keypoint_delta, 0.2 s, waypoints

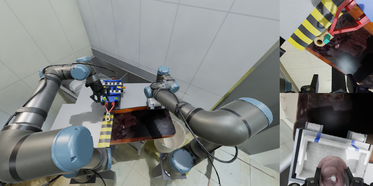R 171 781 594, 1 100 0, -95 1 -32, 39. L -238 661 454, 28 90 -33, 67 6 74, 48. Camera 951, 2 77 63, 100 -2 0

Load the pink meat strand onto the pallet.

R499544501465500486539500510 L500500500503501503497500496
